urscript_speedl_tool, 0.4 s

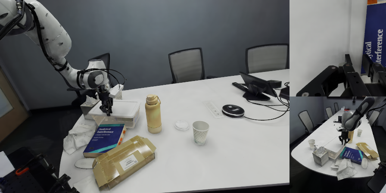R -286 489 763, -1 100 2, -24 2 -97, 26. Camera 628, -5 46 89, 99 11 0

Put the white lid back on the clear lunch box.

speedl(in_tool([-0.013, -0.002, 0.006, 0.01, 0.04, 0.00]), a=5)
rq_move(255)
